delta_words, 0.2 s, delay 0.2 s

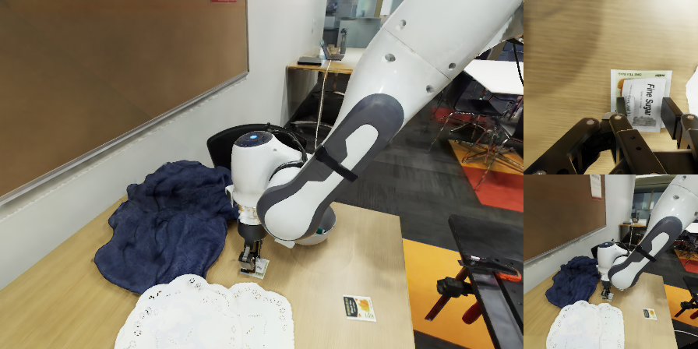R -16 543 413, 0 100 -1, -28 -1 -96, 38. Camera 566, 0 56 83, 100 -1 0

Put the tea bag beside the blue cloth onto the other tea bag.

R down 2 away 2 cw 1 open 33
